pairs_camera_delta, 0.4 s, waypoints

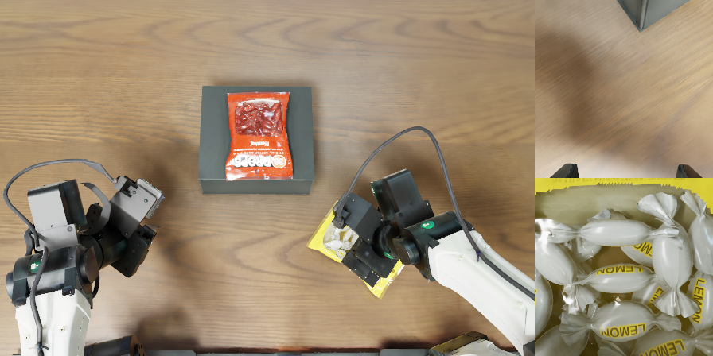R 172 115 889, -23 15 96, 59 -76 26, 89. L -194 74 794, 31 -18 93, 82 54 -17, 39. Camera 903, 2 -33 -95

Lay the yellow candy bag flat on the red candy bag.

R: position x=+2 y=+10 z=+8 rotation rx=-2.2 ry=+1.4 rz=+0.0 grip=-79 | L: rotation rx=+0.1 ry=+0.0 rz=+0.0 grip=+1
